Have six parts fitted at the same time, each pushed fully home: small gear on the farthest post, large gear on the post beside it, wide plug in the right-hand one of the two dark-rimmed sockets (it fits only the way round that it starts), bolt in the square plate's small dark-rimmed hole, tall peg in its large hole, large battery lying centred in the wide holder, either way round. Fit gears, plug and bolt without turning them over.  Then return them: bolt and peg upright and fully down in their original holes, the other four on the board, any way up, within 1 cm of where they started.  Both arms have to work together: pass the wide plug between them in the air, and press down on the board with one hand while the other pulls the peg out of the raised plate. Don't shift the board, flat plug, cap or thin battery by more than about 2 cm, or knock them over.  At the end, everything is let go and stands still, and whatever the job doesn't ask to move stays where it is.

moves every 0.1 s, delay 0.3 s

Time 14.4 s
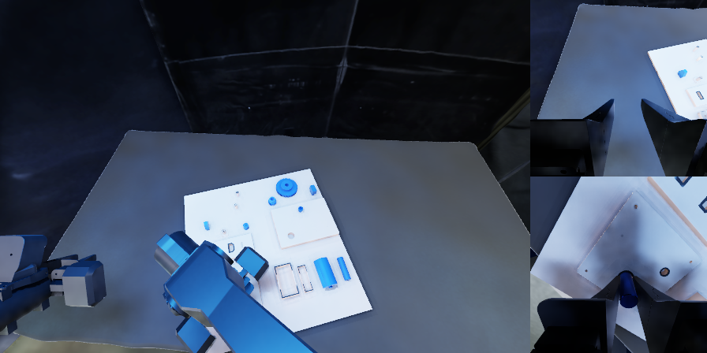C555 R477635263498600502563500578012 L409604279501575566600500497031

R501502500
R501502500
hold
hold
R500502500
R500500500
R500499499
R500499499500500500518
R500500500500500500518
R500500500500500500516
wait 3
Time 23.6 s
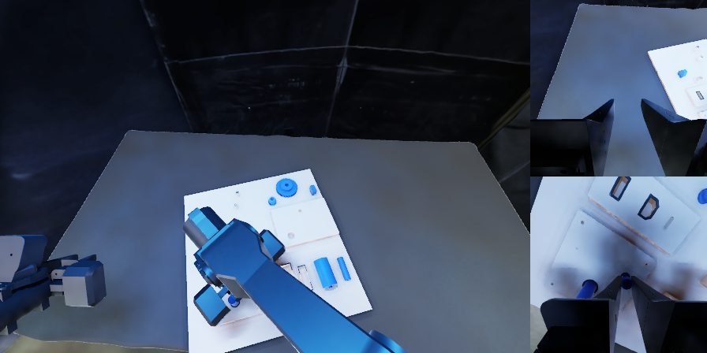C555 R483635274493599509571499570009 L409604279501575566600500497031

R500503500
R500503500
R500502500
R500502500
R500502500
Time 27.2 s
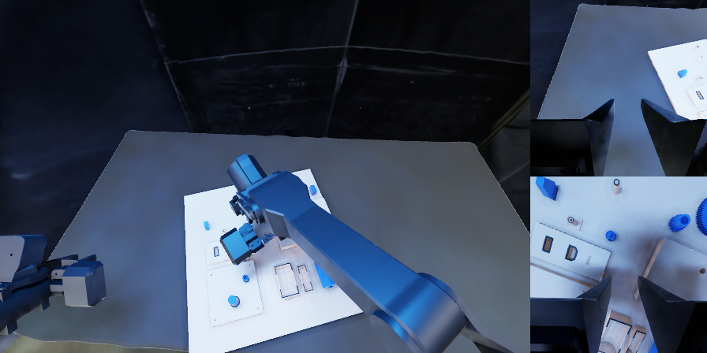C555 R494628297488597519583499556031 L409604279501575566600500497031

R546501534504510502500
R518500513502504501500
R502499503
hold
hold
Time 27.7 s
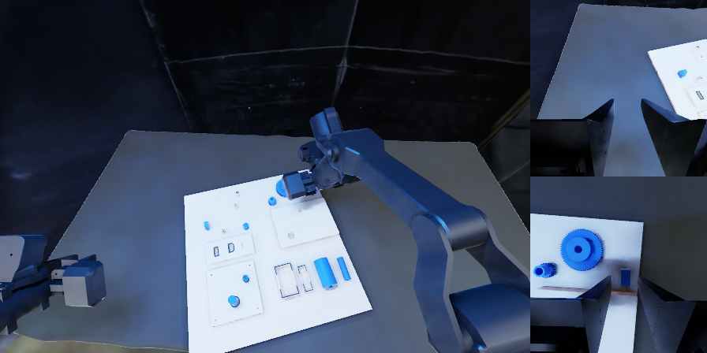C555 R528630331491594532596500527031 L409604279501575566600500497031

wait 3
R500507500
R500512500500501500500
R500510500
R500508500
R501508500
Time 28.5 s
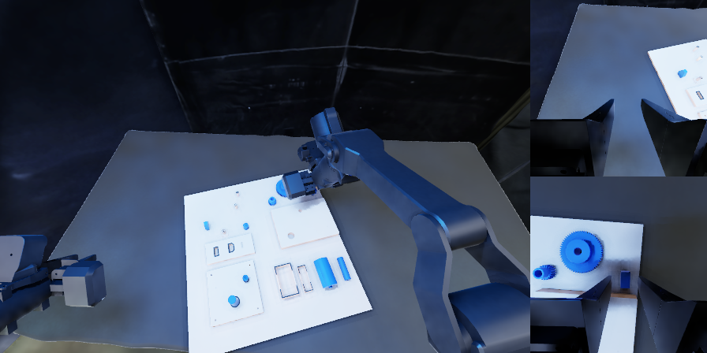C555 R528630331491594533596500528031 L409604279501575566600500497031

R501508500
R500505500
R500502500500500500470
R500501500500500500470
R500501499499500500484
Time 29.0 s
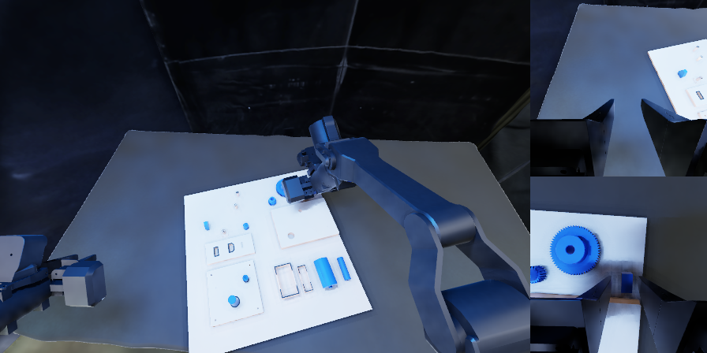C555 R528635331491594533596500527031 L409604279501575566600500497031

R500501499499500500492
R500501500500501500492
R500501500500501500492
R495491497
R492481495
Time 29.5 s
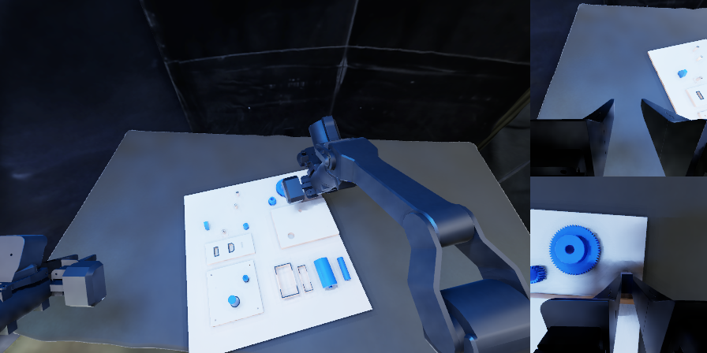C555 R528636331491594533596500527009 L409604279501575566600500497031

R481470491499500500492
R473464488
R468463485498501500492
R469463485
R476470487
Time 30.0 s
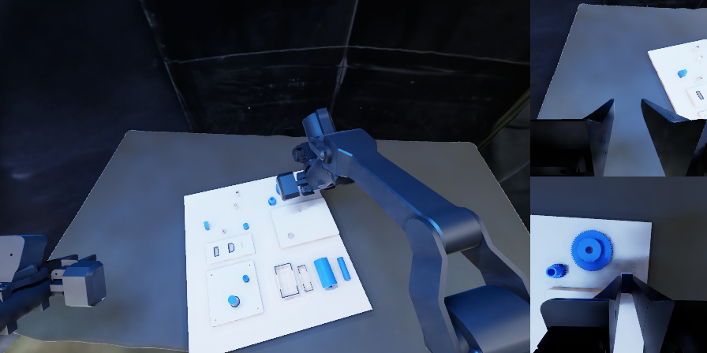C555 R524630329491594532596500526009 L409604279501575566600500497031

R481477490499501499492
R490488495
R496495498
hold
hold
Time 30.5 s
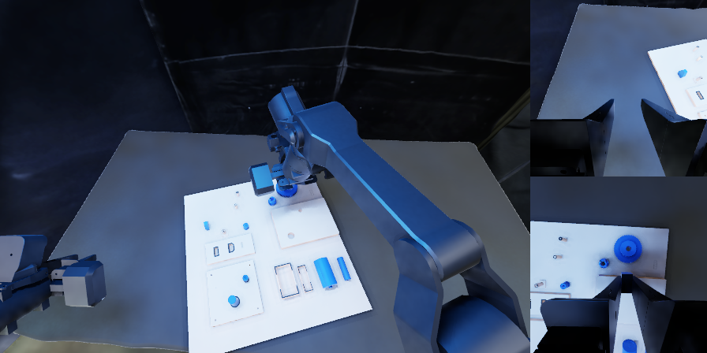C555 R510613323492595530597500525009 L409604279501575566600500497031

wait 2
R491503496
R466513481498500500492
R439525461497501499492
R425533444497502498492
R428533436499502498492
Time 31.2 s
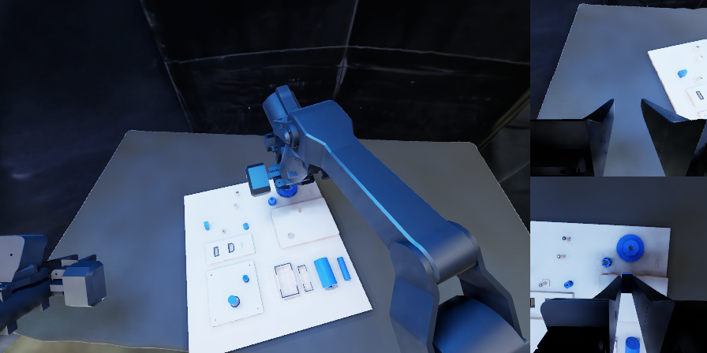C555 R509613322493595530597500525009 L409604279501575566600500497031

R443527440
R465518459500501499492
R487507484
R498500498
hold
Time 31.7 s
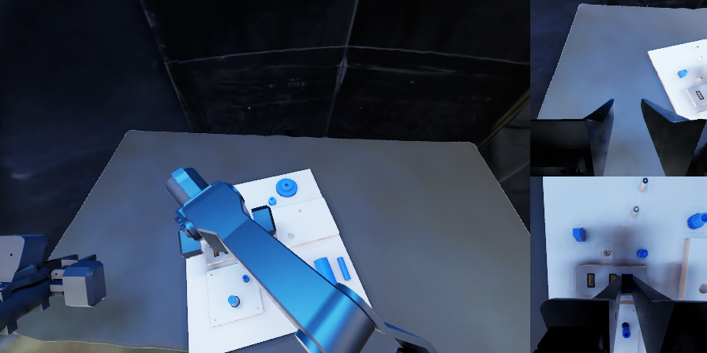C555 R475627294496596527597497523009 L409604279501575566600500497031

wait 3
R501502500
R500504500
R500505500
R500505500
R500505500
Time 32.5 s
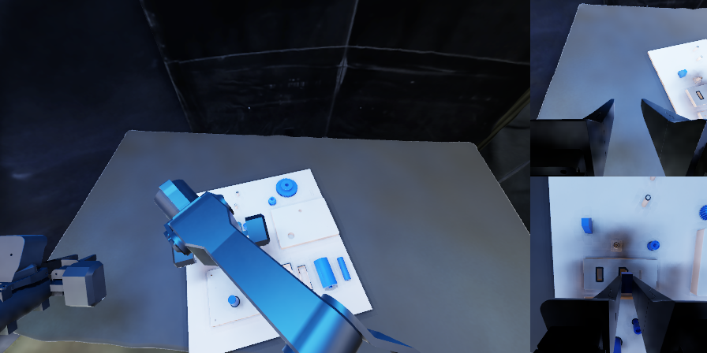C555 R473629292497596527597497523009 L409604279501575566600500497031

R500505500
R500504500
R500505499
R500505500
R500505500
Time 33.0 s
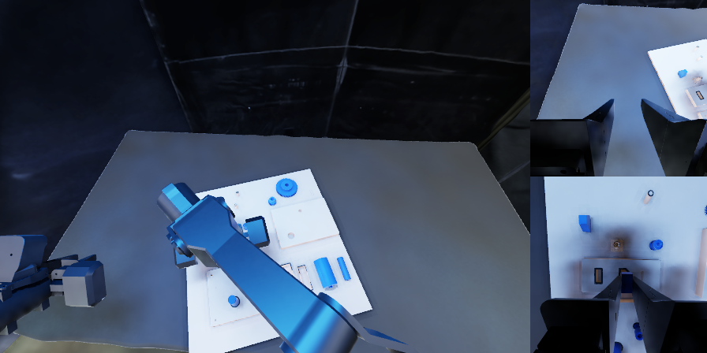C555 R473631292497596528597497523009 L409604279501575566600500497031

R500504500
R500504500
R500504500
R500503501
R499502501
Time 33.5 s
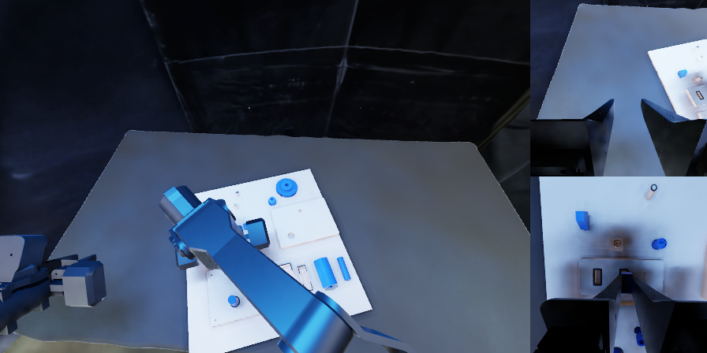C555 R473633292497596528597497523009 L409604279501575566600500497031

R499503500502501501492
R500503500503501502492
R501504500503500503492
R501504500503500503492
R500504500503500503492
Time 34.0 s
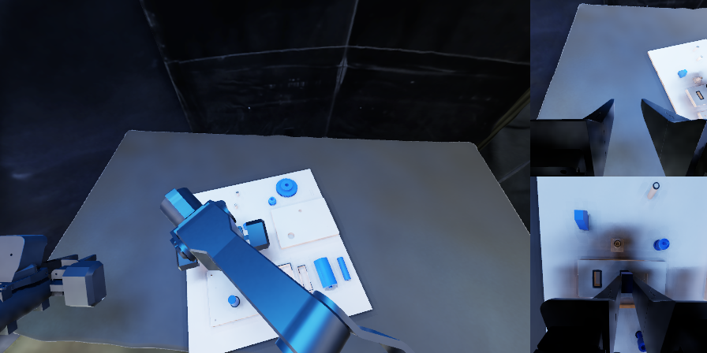C555 R473635293496596529597497522009 L409604279501575566600500497031

R500504500
R500503500
R500504499
R500504499
R501503500
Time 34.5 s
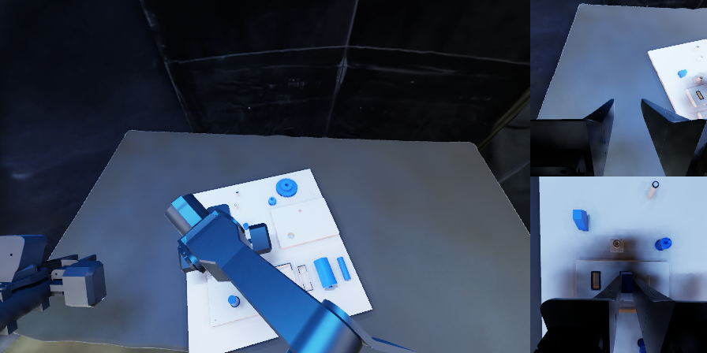C555 R473636293493594533598500522009 L409604279501575566600500497031

R501503500
R500502499
R500502499
R500503499
R501503500
R501503500
R500501499
R500499499
R500500499500500500518
R500501500500500500518
R501500500500500500516
